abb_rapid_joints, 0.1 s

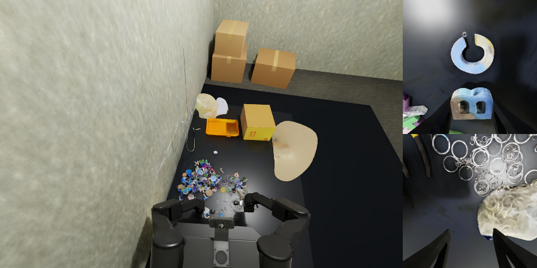R joints -44 40 88 -76 -31 36 52, 346 -254 108, -1 -9 -100, 100 -1 -1, 53. L joints 34 -19 -83 64 19 -35 -50, 306 91 31, -2 -1 -100, -99 11 2, 46. Camera -53 69 1472, 62 3 -79, 5 -100 0
T_ROB_R: MoveAbsJ [-44.4,40.1,87.9,-75.8,-30.6,36.4,51.7], vmax, fine, tool0;
T_ROB_R: g_MoveTo 53.0;
T_ROB_L: MoveAbsJ [33.7,-19.0,-82.9,63.8,19.3,-34.6,-50.3], vmax, fine, tool0;
T_ROB_L: g_MoveTo 45.8;

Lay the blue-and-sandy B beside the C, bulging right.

T_ROB_R: g_MoveTo 53.2;
T_ROB_L: MoveAbsJ [34.4,-18.9,-83.2,63.8,18.9,-34.6,-50.4], vmax, fine, tool0;
T_ROB_L: g_MoveTo 35.1;
